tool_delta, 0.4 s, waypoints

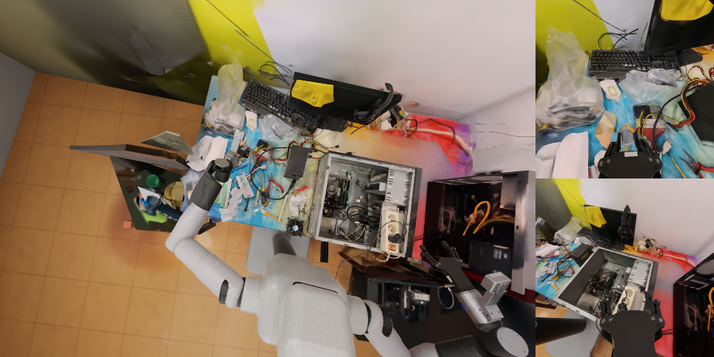R 583 698 -171, -14 58 80, 99 1 17, 70. L -117 1001 259, 27 79 55, 90 0 -43, 27. Camera 1111, 0 100 10, 100 0 0

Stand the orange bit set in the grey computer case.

L508501491500499500473
